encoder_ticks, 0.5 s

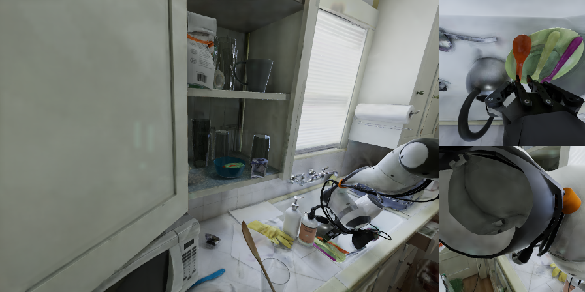R joints -63 45 15 -113 63 174 -98, 395 -497 117, 40 -13 -91, 31 95 0, 26. Camera 298 494 825, 65 -71 -27, -73 -68 5
1335,2561,2214,763,2768,4033,930,26

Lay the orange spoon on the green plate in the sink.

1364,2359,2147,627,2698,3947,1032,63
